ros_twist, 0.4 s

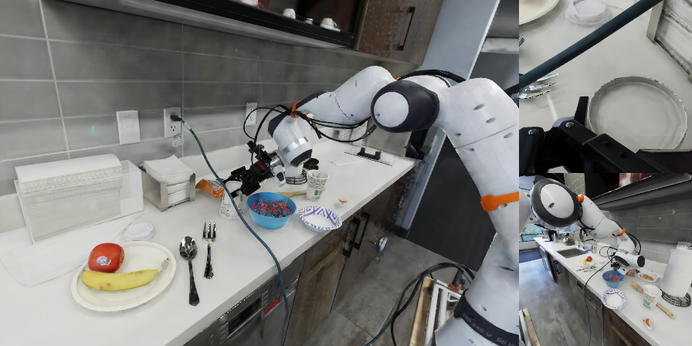R 751 10 88, 43 78 -46, 88 -48 0, 88. Camera 189 635 535, 52 -75 -40, -79 -60 11

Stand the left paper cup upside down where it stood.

twist: {linear: {x: -0.037, y: -0.018, z: 0.030}, angular: {x: 0.00, y: 0.00, z: 0.00}}
gripper: {position: 0.088}
